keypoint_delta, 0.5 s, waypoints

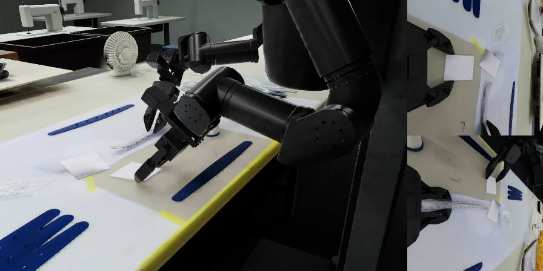R -170 442 1104, -29 77 -57, -89 1 46, 21. L -151 459 828, -58 77 26, 42 1 91, 81. Camera 461, 0 39 92, 100 0 0

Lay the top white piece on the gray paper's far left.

R497508499486500509515499493 L498499501492500486505500514
